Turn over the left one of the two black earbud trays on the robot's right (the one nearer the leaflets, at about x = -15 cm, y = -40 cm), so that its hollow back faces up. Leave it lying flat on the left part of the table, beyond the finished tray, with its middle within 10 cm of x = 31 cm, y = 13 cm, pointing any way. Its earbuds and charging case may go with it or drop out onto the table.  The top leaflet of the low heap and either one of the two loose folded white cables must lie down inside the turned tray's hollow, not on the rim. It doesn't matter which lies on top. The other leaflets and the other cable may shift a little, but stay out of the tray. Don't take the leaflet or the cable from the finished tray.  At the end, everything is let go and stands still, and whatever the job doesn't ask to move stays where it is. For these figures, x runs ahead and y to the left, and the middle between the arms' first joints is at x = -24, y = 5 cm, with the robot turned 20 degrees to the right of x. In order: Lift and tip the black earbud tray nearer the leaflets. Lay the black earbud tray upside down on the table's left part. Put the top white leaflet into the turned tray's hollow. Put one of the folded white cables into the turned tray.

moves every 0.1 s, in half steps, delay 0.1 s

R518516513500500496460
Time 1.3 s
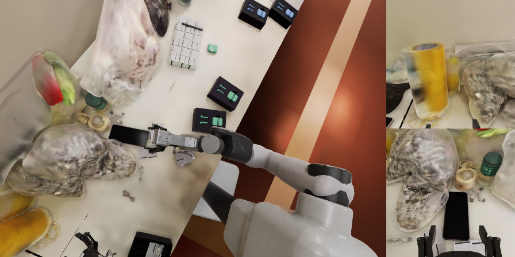C576 R488657254419558511515503599070e615650232 L429657162414528542545504589070e560650103

R533530526500500491460
R552530537500500487472
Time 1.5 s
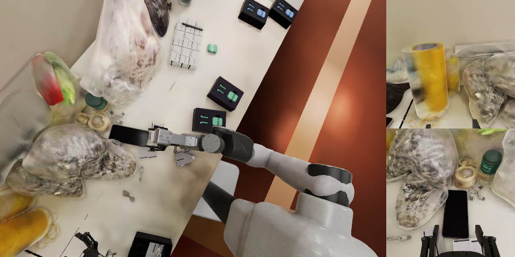C576 R491660256420560510515502599040e617649233 L429657162414528542545504589070e560650103

R561524537499498485490
R564518538500498487500
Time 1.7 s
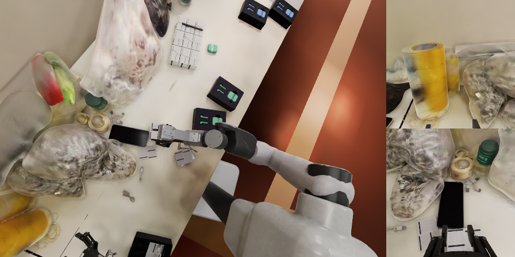C576 R497662259424564509514503599031e621648235 L429657162414528542545504589070e560650103

R565516537499500485500
R568516537500500482500
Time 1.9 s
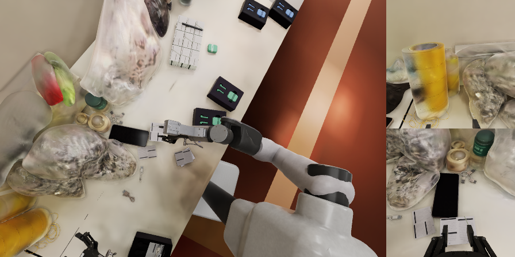C576 R504664262427568508513503599030e625646238 L429657162414528542545504589070e560650103

R568512537500498482500e544468543
R543508523501500488500e530476534
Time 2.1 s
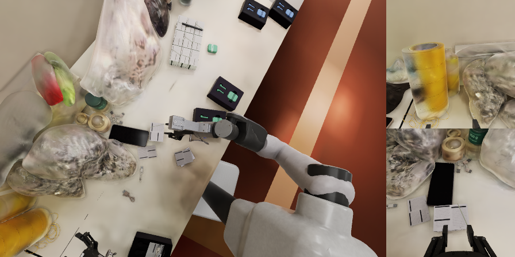C576 R510665266431572507513503599030e628643242 L429657162414528542545504589070e560650103

R544506525503500487500
R558510527498498483500
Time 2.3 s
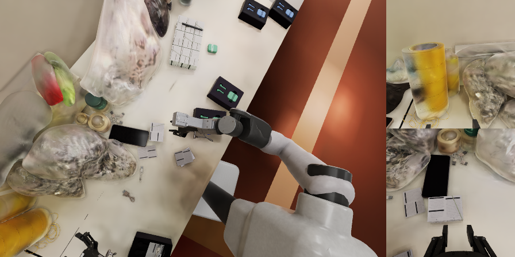C576 R514666267434574507513503599030e632640246 L429657162414528542545504589070e560650103

R569510539501498479500
R546508529504498485500
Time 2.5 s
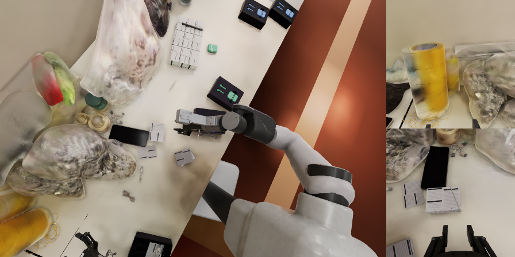C576 R520666270438579505512503599030e636635252 L429657162414528542545504589070e560650103

R547510526504498485500
R561510528500498482500
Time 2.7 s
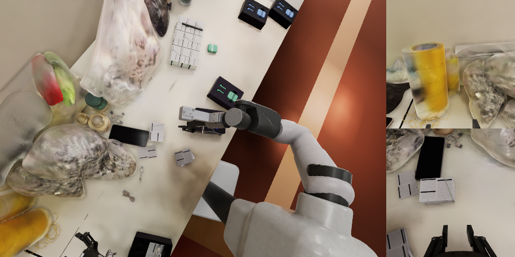C576 R524667272442581505511502599030e640629257 L429657162414528542545504589070e560650103

R571510538501500479500
R547508526502500486500e527440536
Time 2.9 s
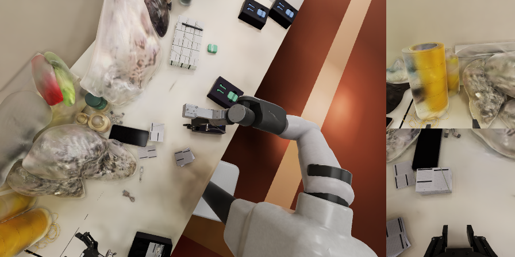C576 R531668275447585504511502599030e643623260 L429657162414528542545504589070e560650103

R548510525501498484500e524440530
R563512527499498480500
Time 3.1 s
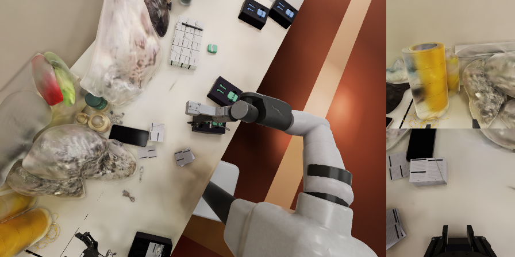C576 R535668277451587504511501599030e646617263 L429657162414528542545504589070e560650103

R572512536500500478500
R545508522500500487500e519444520
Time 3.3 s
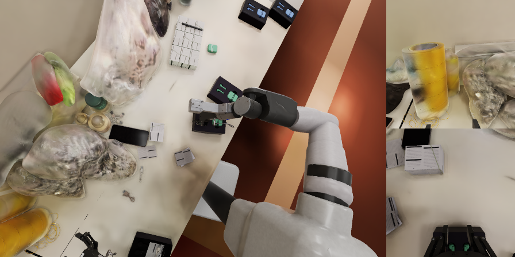C576 R541669280457590504511501599030e648612265 L429657162414528542545504589070e560650103

R547508521500498487500e518438518
R563510527500498482500
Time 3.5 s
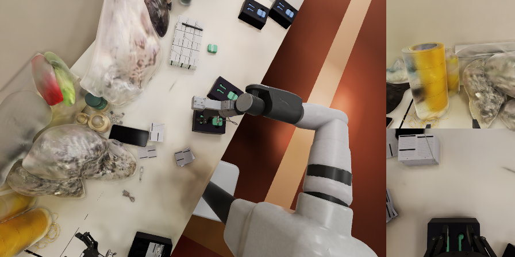C576 R545670282460592503510501599030e650606267 L429657162414528542545504589070e560650103

R572512533501498479500
R547508519500500487500
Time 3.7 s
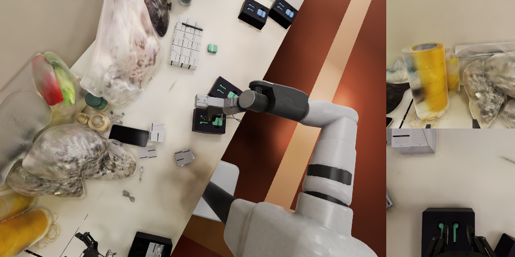C576 R552670285467594503509501600030e651602268 L429657162414528542545504589070e560650103

R546510520501500488500e513446507
R556510523500498487500e514438506
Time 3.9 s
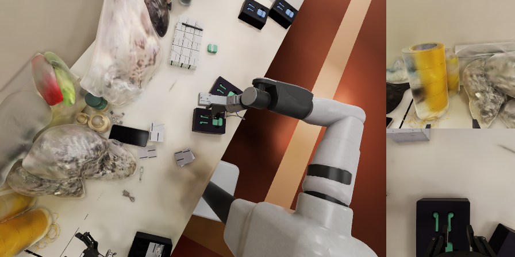C576 R555671287469595502509500600030e653597268 L429657162414528542545504589070e560650103

R567514527500498482500
R550512520498500487500
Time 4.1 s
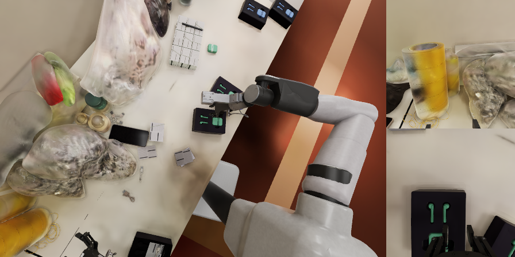C576 R562672289475597502508500600030e654592268 L429657162414528542545504589070e560650103

R538512514498500492500
R533512512501500493500
